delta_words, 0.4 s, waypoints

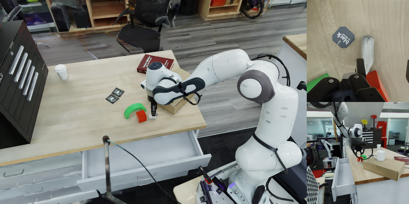R 2 964 772, -1 100 0, -5 0 -100, 46. Camera 1057, 0 75 66, 100 0 0

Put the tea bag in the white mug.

R left 3 down 8 away 13 ccw 1 tipright 1 close 1
